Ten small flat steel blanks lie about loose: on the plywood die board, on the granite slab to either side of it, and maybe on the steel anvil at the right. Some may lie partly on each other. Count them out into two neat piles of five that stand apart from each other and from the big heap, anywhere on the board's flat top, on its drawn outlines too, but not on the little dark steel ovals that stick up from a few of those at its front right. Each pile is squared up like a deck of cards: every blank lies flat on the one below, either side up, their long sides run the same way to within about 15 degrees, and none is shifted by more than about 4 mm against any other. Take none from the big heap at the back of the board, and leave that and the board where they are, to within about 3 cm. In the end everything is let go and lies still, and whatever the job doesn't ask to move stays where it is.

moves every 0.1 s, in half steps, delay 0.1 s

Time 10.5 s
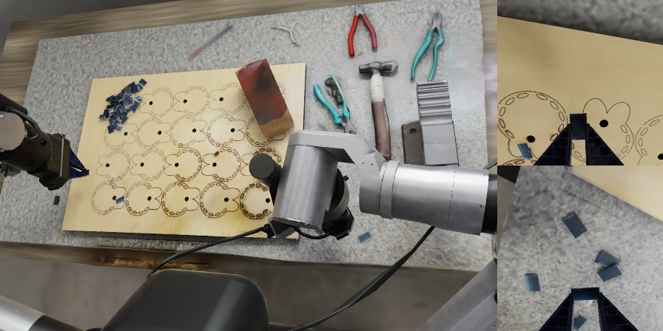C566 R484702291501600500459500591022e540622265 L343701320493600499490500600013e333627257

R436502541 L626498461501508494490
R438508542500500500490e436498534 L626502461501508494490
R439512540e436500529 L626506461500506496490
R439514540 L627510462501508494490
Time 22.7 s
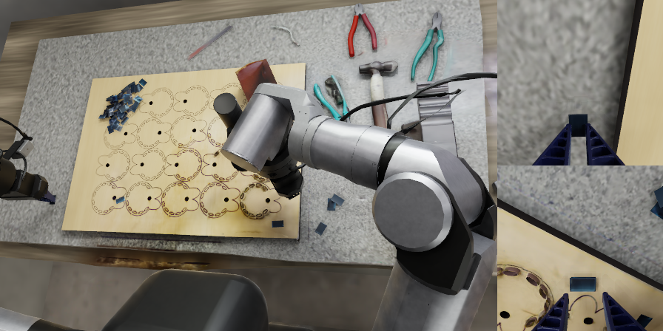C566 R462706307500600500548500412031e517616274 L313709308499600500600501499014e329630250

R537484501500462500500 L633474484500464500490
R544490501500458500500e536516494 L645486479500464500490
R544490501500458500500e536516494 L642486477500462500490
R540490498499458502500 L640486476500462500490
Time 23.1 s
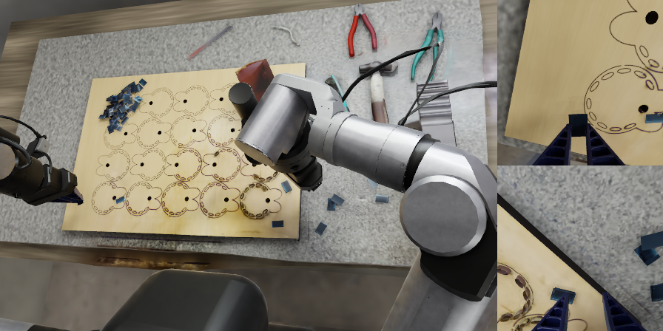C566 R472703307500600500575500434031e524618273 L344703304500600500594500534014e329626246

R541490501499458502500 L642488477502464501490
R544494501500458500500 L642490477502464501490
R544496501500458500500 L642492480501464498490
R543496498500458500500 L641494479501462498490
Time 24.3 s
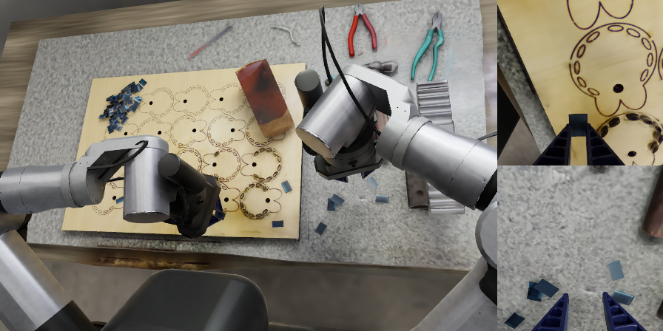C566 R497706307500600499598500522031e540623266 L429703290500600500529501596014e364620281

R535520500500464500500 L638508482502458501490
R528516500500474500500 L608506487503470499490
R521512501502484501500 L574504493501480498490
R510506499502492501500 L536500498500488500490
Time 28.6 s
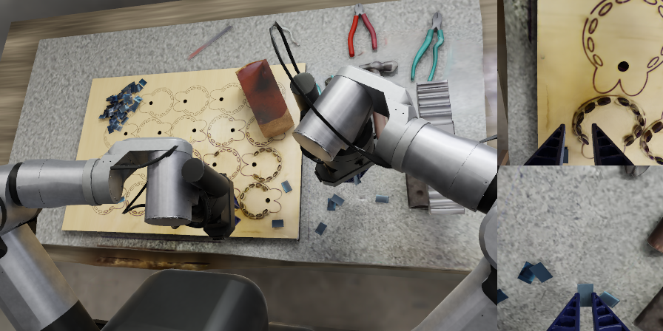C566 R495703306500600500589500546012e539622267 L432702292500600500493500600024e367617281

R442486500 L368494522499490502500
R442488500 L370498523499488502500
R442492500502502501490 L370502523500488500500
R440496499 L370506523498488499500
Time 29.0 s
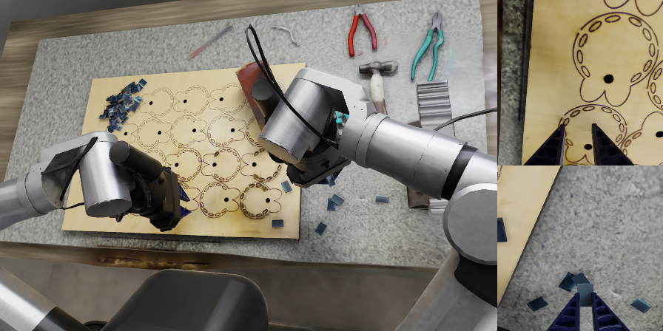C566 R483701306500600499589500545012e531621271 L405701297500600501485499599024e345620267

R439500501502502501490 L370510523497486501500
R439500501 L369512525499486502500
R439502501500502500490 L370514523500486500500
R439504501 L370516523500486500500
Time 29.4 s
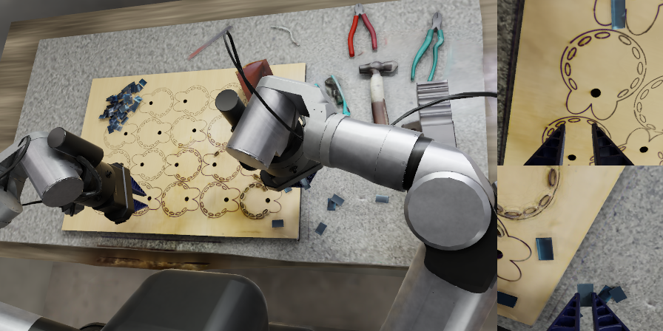C566 R470702305500600500590500544012e522621275 L377703302500600500477500597024e333624253

R453504500501502503490 L400514520500490500500
R467502501 L429510514498492499500
R485498502 L465506507
R493496503 L490502501
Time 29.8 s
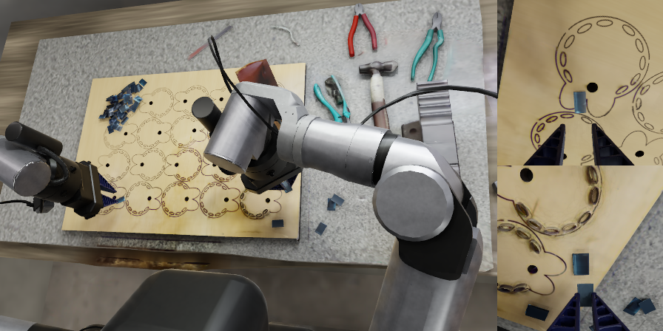C566 R462703305500600500590500543012e515622278 L359705306500600500471500596024e329626246

R498496503
R499496502
hold
R499496502
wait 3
R497524510 L500520500
R493548516 L500540500
R496546507 L498538496
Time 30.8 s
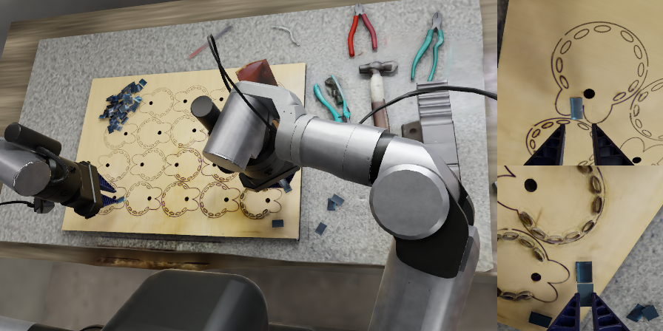C566 R461705307499600500591501542012e514623278 L358708306501600501471500596024e329626246

R500526500 L499524497
R500512500 L500510500
R501508498
R501504498
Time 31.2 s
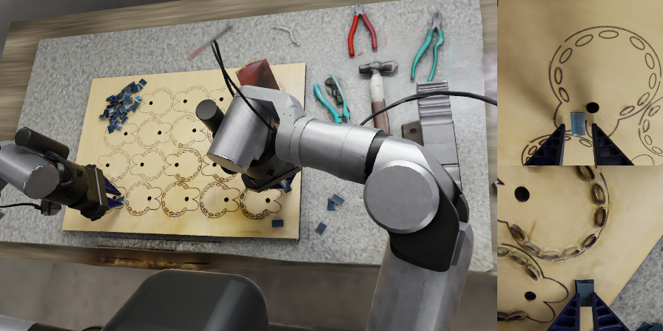C566 R460710307499600500591501542012e513626280 L358712306501600500471500596024e329627247

R501504498
R501504498
hold
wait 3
R500500500500500500517 L498502499499498502476
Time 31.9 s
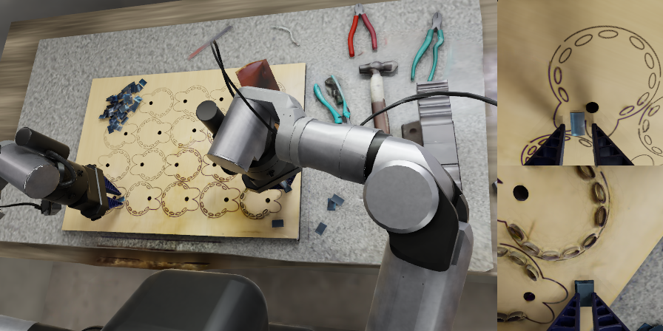C566 R460710307499600500591501543012e513626280 L358712306501600500471500596024e329627247

R500500500500500500517 L498502499499498502476
R500484500500500500513 L501484498500500500489
R500468500 L500468500500500500490
R516464500500490500500 L534458497503504499490
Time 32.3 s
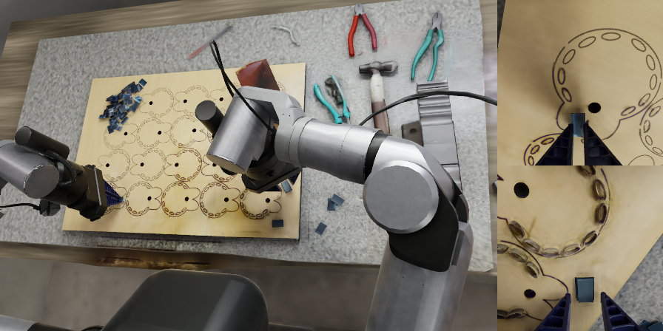C566 R460709307500600500590500543027e514625279 L358711305500600499470501595011e329626248

R534472497500482500500 L569458490503506499490
R552478491500474500500 L606466482500510500490
R561480487500466500500 L627476478500512500490
R568486487500466500500 L636482474500516500490
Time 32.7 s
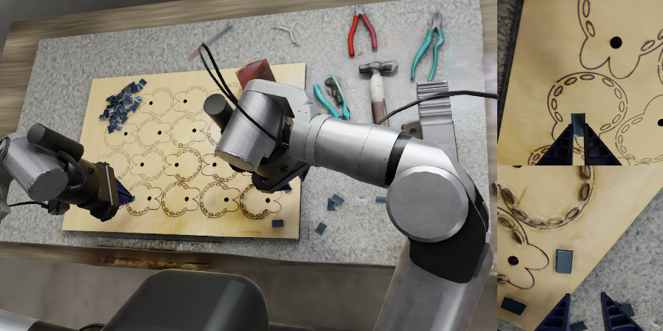C566 R468703306500600500582500557027e520623276 L374703303500600499474500596011e332624252

R568488487500466500500 L635484476502514501490
R568492487500464500500 L635486476502514501491
R568494487500464500500 L636490474501514498491
R569498485500466500500 L635494476501514498491
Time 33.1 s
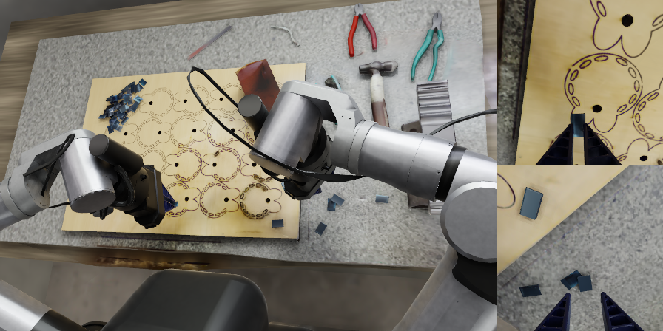C566 R483702303500600500564500577027e532622271 L403701297499600499483500598010e344620266

R568502487500466500500 L634498475500514500491
R566512486500466500500 L635502476500512500491
R565518488500468500500 L635506476501512498491
R561526487500468500500 L635508476501512498491
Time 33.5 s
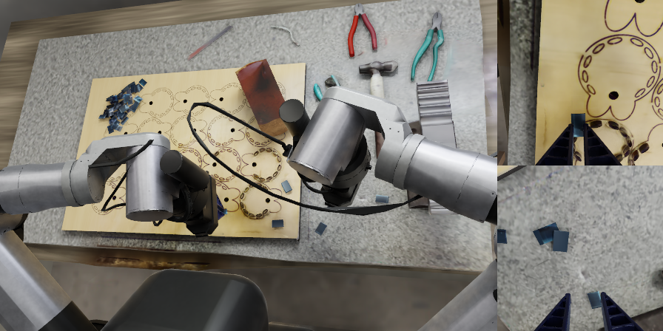C566 R497703301500600500541500591027e543623264 L431701292499600499492501600010e366617280

R561532487500470500500 L634510477501512498491
R547528488500478500500 L605508483501508498491
R533520492500486500500 L574504488501504498491
R515508498500492500500 L537500496
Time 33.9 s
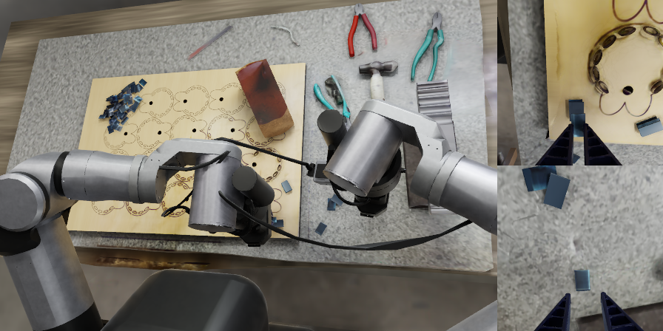C566 R508709299500600500522500598027e551626257 L455704287500600500500500600010e387617286

R505502499 L513498498
hold
hold
R501520498 L491522499
R499540497 L479546499500500500491
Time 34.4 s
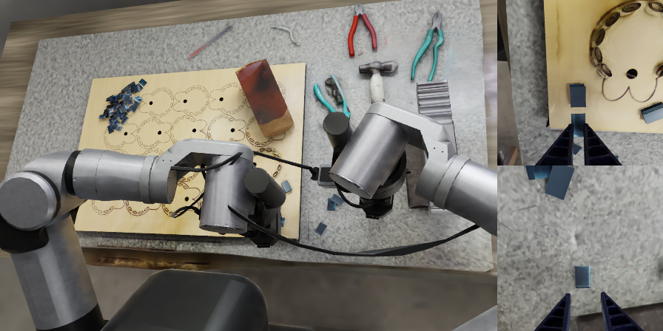C566 R509710299500600500520500598027e552626256 L457704287500600500500500600010e391618287

R500536493 L480540498
R500520496 L495522497
R500508500 L501510498
L499504497
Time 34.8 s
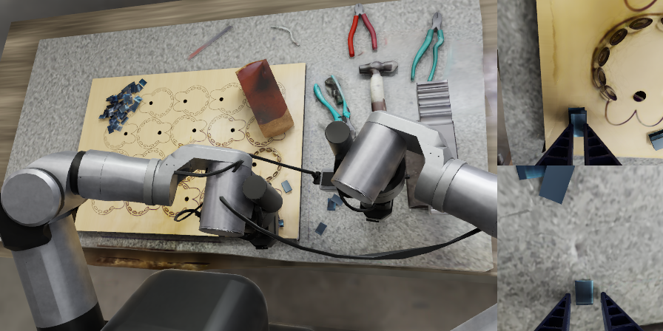C566 R509716298500600500520500598027e552628257 L455711287500600500500500600010e390620288

L500500500
hold
hold
R500502500500502500473 L500500500500500500521
R500502500500502500473 L500500500500500500521
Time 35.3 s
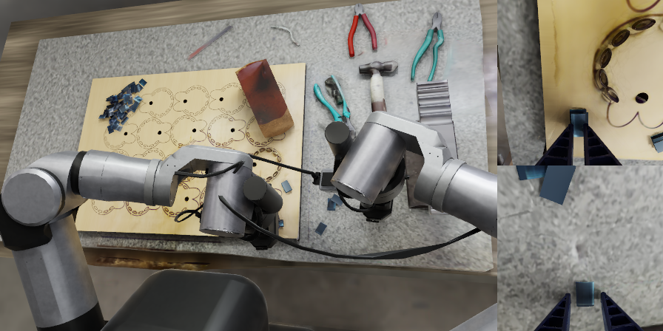C566 R509716298500600500520500598015e552628257 L455711287500600500500500600015e389620288

R500484500500500500486 L500484500500500500515
R500468500500500500487 L500468500
R480438507500512500487 L473460510502504501500
R457420509500524500487 L445460514502508501500
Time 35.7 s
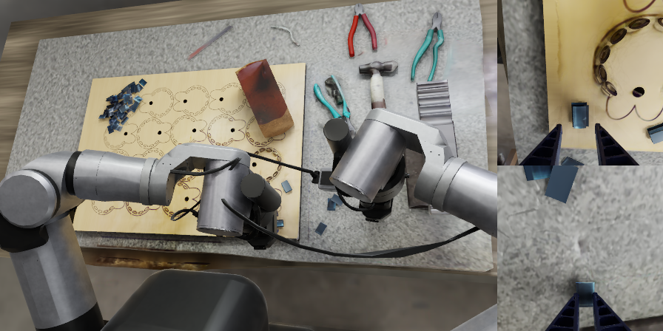C566 R508712297500600499522501597014e550627258 L454707287500600500501500600030e387619287

R430438516503536499490 L413458518500510500500
R418464516503544499490 L394456521500512500500
R412478515502544501490 L385462522500512500500
R411482517502546501490 L386468520500512500500
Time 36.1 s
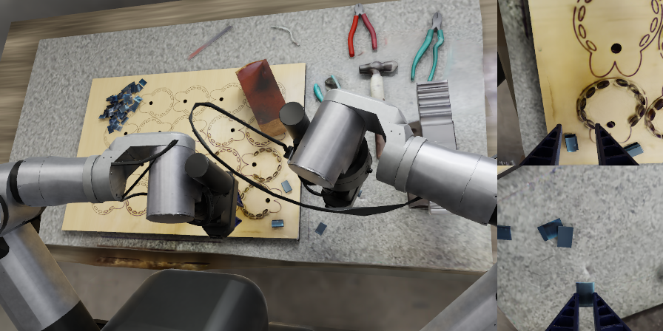C566 R493702300500600499549500587014e541622265 L435698291500600500510500600030e369616281

R409490516500548500490 L383478521500512500500
R411496517500548500490 L382484523498512499500
R412504515500548500490 L380490522498512499500
R412510515500548500490 L379494523500510500500
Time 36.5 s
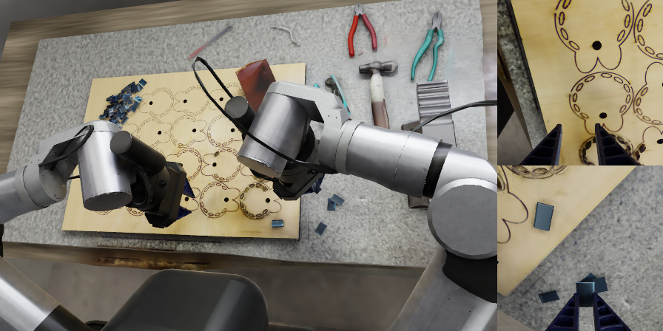C566 R474700303500600499577500563014e526621273 L410693296500600500520500598030e349618270

R433510511500536500490 L407500519499506502500
R453506509502524501490 L436502513499504502500
R478502506502512501490 L468502507
R495500501 L489500503
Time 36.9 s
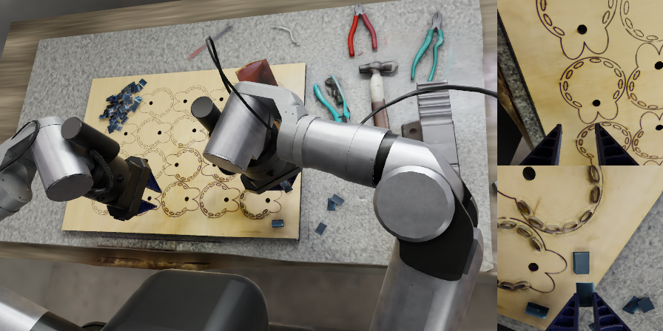C566 R462702305500600500590500544014e515622278 L393693300500600500526500597030e339621262

hold
hold
R497520510
R490544520
R496542511
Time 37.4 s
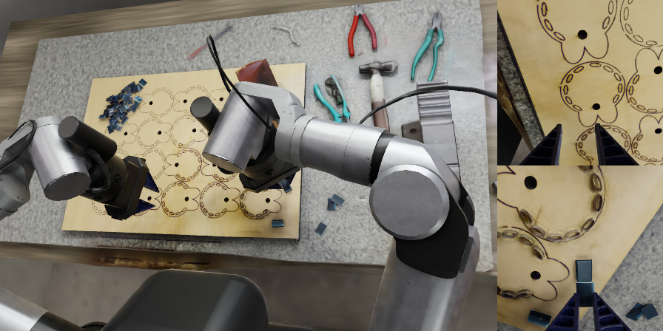C566 R461705306499600500590500543014e514623278 L392693300500600500526500597030e339621261

R499524502
R500510500
R499504497
hold
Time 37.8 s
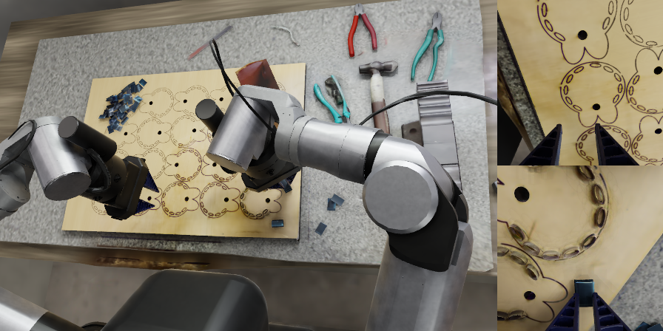C566 R460710307499600500590501543014e513625280 L392693300499600500526500597030e339621261

hold
R499500497499500497515
R499500497499500497515
R502486501500500500512
R502472501
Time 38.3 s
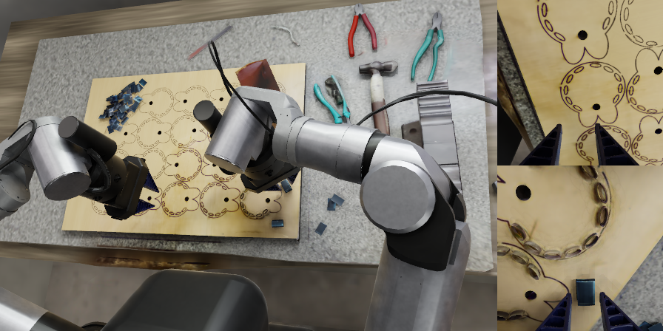C566 R460709307500600500590500543027e513625279 L392693300499600500526500597030e339621261

R530466492500480500500
R561470483500460500500
R595496473500442500500
R612520464500428500500
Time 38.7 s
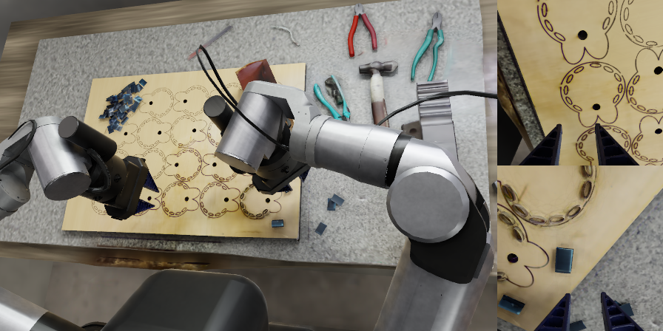C566 R470704305500600500579500561028e521623276 L392693300499600500526500597030e339621261

R589530467498446499500
R556530475498466499500
R526518488500482500500
R508506495
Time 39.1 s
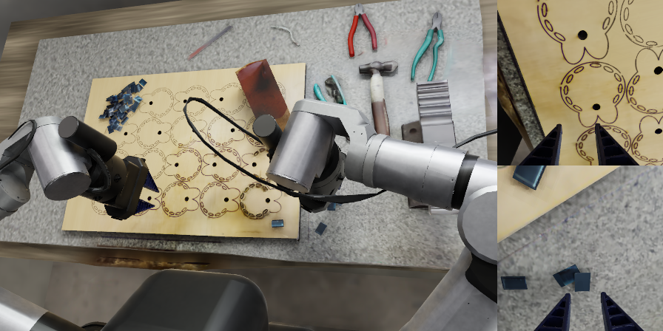C566 R486709300500600500553500585028e536624270 L392693300499600500526500597030e339621261

hold
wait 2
R497518501500508500500
R493538500500516500500
R495536497498510499500
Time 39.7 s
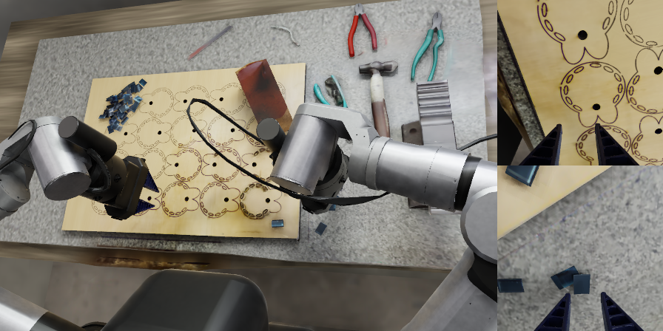C566 R486712300500600500556500583028e536625270 L392693300499600500526500597030e339621261

R499522497
R501510498
R501504498
hold
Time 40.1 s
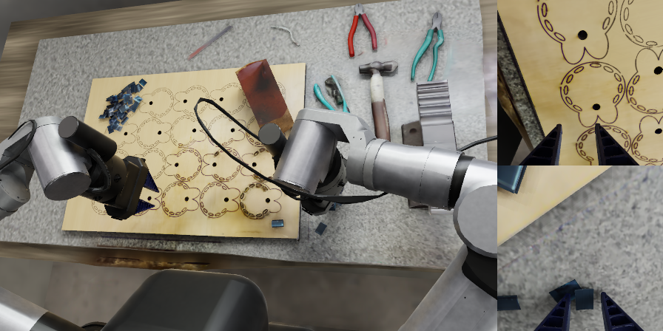C566 R485716300500600500558500581028e536627271 L392693300499600500526500597030e339621261

hold
R501502498500500500473
R500502500500500500473
R501486498500500500486
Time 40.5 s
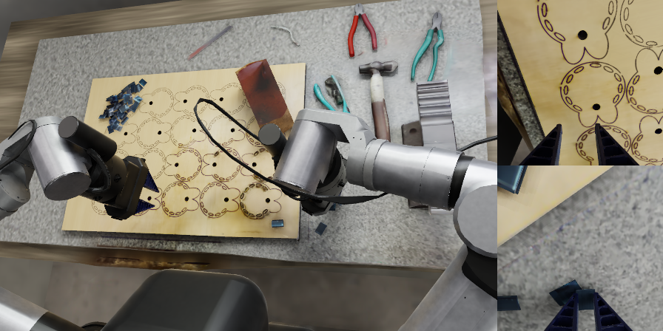C566 R485716300500600500558500581015e535627271 L392693300499600500526500597030e339621261

R501468498500502500486
R471436510500516500486
R441418521500532500490
R407440535504548500490
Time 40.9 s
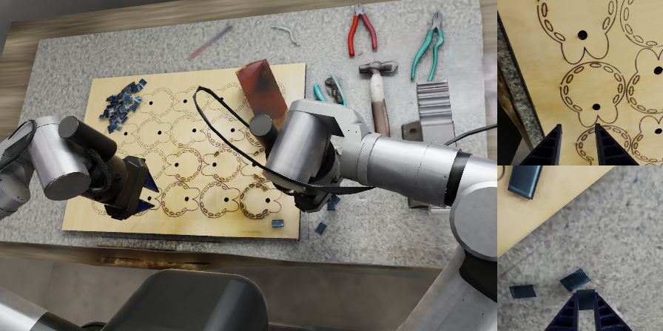C566 R482707300501600498565501576015e532624272 L392693300499600500526500597030e339621261

R389470541503560499490
R410492530500548500490
R439500524502534501490
R471502513502518501490
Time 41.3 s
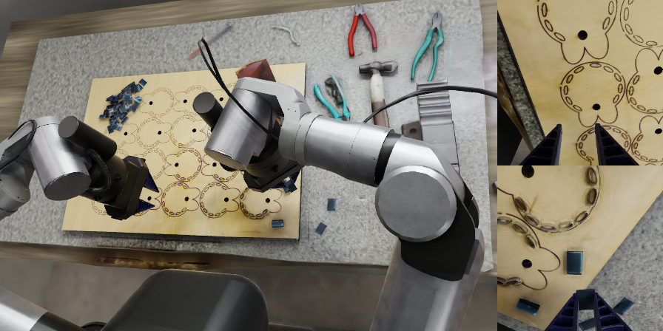C566 R463702306500600499588500547015e515622278 L392693300499600500526500597030e339621261

R491498504
hold
hold
R499520506
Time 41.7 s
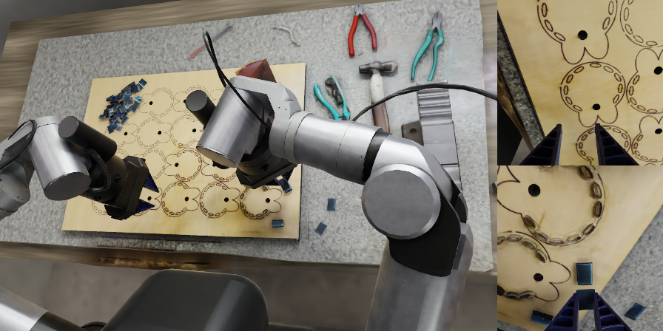C566 R460702307500600500590500543015e512622279 L392693300499600500526500597030e339621261

R497542510500498500490
R498538503
R500522500
R500510500
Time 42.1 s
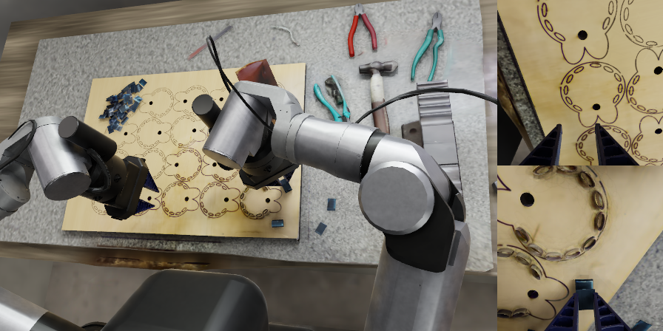C566 R460708309499600500590500543015e512624279 L392693300499600500526500597030e339621261

R500504500
hold
hold
R500500500500500500516
R500500500500500500516
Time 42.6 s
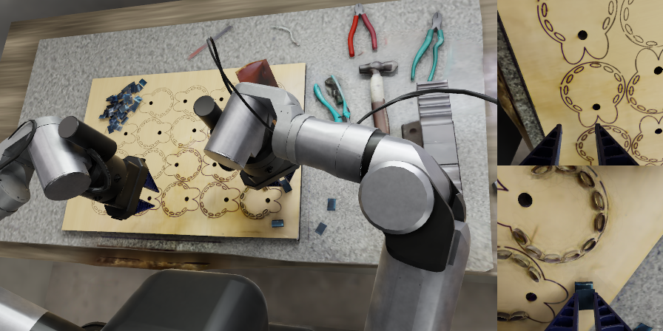C566 R460709309499600500590500543016e512625279 L392693300499600500526500597030e339621261

R500488500500500500512
R500478500
R529472487500518500500
R558474474500538500500
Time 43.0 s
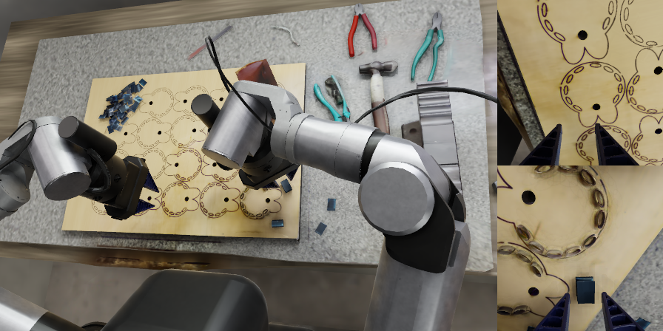C566 R461706308499600500591500541029e514623278 L392693300499600500526500597030e339621261

R587498459500554500500
R603520447500564500500
R586532453498550499500
R555534465498532499500
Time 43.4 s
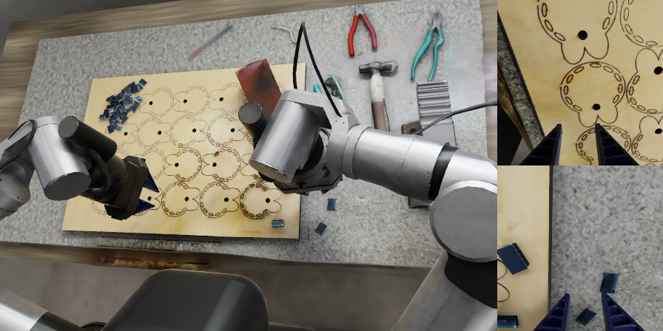C566 R478707300499600501600501501029e530620271 L392693300499600500526500597030e339621261

R526518483500514500500
R509506493
hold
hold
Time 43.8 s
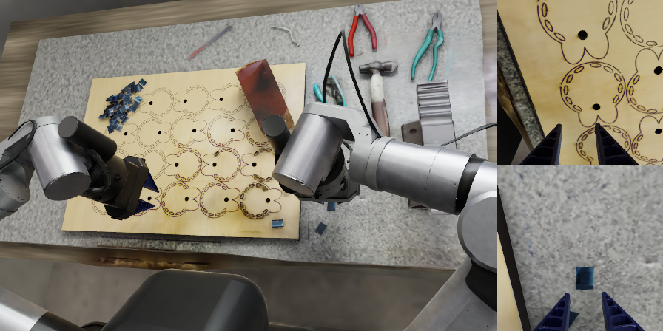C566 R483710297500600501600500492029e536621268 L392693300499600500526500597030e339621261

hold
R500518500
R502540501
R502536497
R500522496
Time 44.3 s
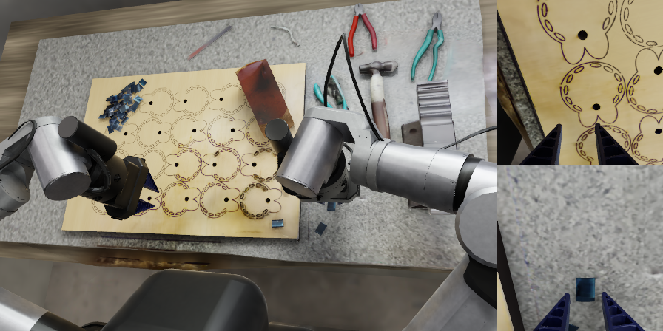C566 R483715297499600501600501492029e536622269 L392693300499600500526500597030e339621261

R498510499
R501504498
hold
hold
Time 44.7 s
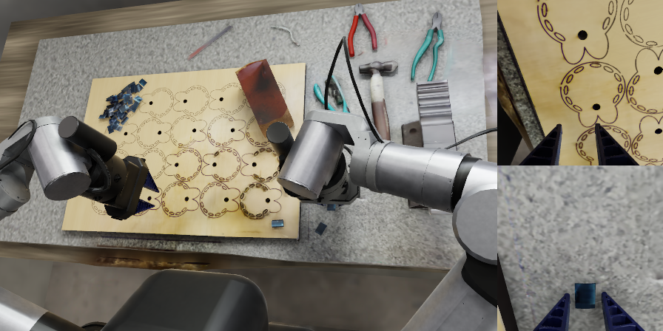C566 R483716297499600501600501492029e536623269 L392693300499600500526500597030e339621261

R501502498498500499472
R501502498498500499472
R498486499498500499485
R498470499500500500485
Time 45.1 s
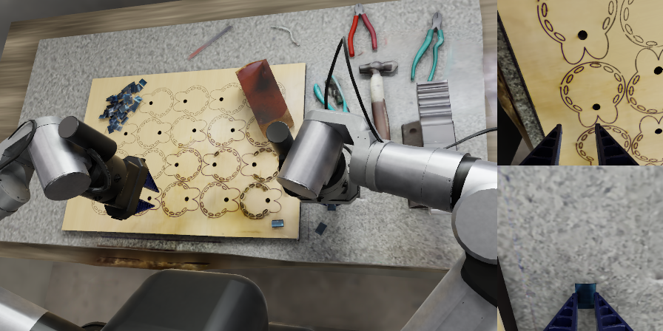C566 R484716297500600500600500492016e535622269 L392693300499600500526500597030e339621261

R480440498502524501485
R468420491500550500490
R447440487502572501490
R436468483502588501490
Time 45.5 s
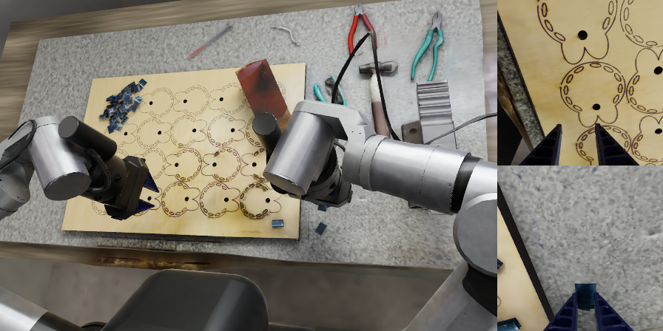C566 R478705295500600500593500464016e533617268 L392693300499600500526500597030e339621261

R431486475500592500490
R430490477498594499490
R431498475498594499490
R433504476501594498490
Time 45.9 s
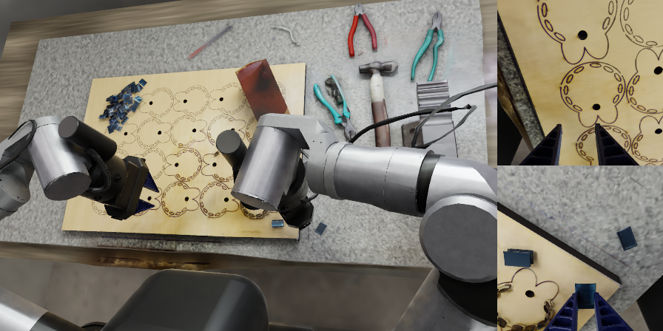C566 R464701290499600499546500411016e525611268 L392693300499600500526500597030e339621261

R449506479501570498490
R464504486501546498490
R482502494500522500490
R497500498e500504504
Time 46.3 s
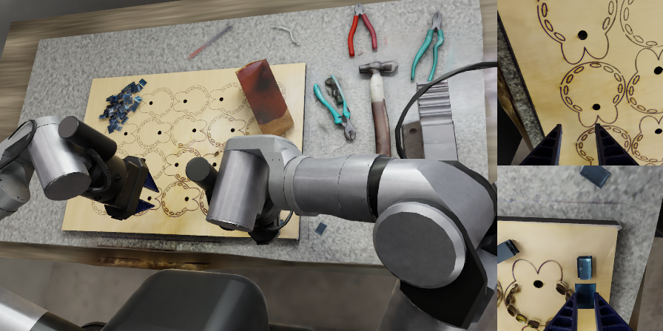C566 R454702287500600500500500400016e516606268 L392693300499600500526500597030e339621261

hold
hold
hold
hold
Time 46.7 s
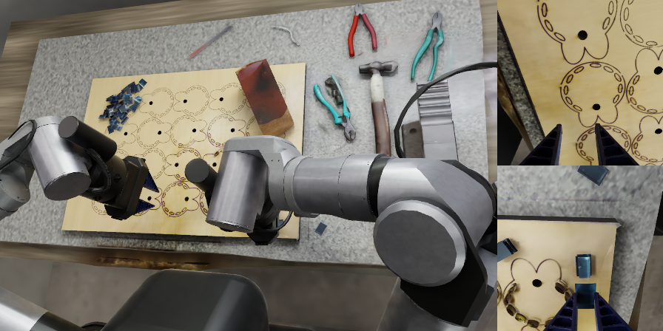C566 R454702287499600500499500400016e516606268 L392693300499600500526500597030e339621261

R509522501498498499490
R518546501498494499490
R515542498
R505526496
R500512500
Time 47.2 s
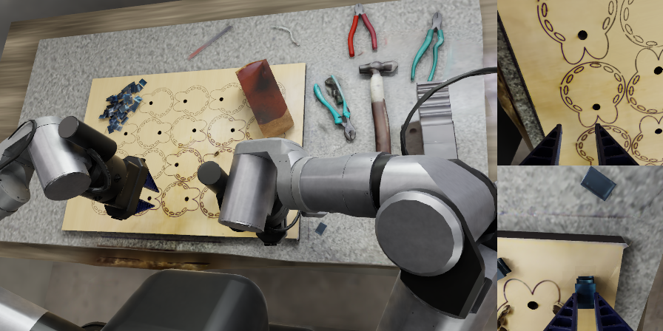C566 R456709287500600500502500400016e517609270 L392693300499600500526500597030e339621261

R501506498
hold
hold
R500500500500500500514
R500500500500500500513
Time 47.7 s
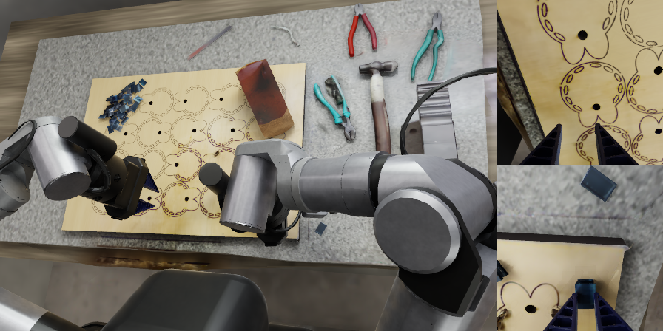C566 R456710287500600499502499400017e517609270 L392693300499600500526500597030e339621261

R500486500500500500510
R500472500
R515470502502476501500
R535476500502452501500
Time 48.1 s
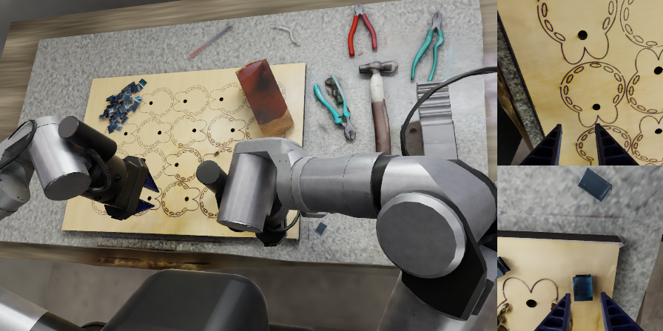C566 R457707287500600499506499400027e518609269 L392693300499600500526500597030e339621261

R557486494500430500500
R568492491500414500500
R566510490500418500500
R562526490500424500500
